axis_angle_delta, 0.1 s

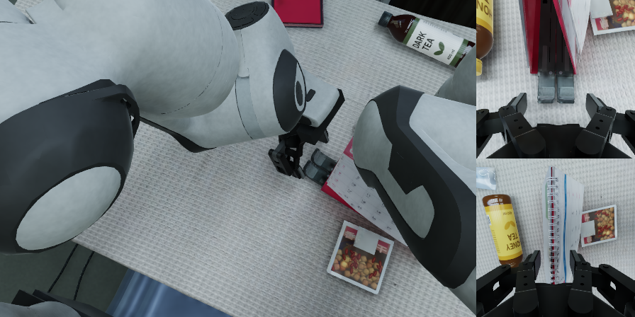R 458 -170 188, 0 0 -100, -98 18 0, 38. L 474 -20 45, -8 -44 -89, -99 17 0, 74. Camera 128 -34 885, 32 14 -94, 41 -91 0

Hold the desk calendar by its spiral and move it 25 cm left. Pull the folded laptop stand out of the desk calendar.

right position: 0.1 0.1 -0.9; rotation: 0.11 -0.74 0.66 0.3; gripper: 3.8
left position: 0.1 -0.4 -0.7; rotation: -0.50 -0.86 0.07 0.2; gripper: 7.4
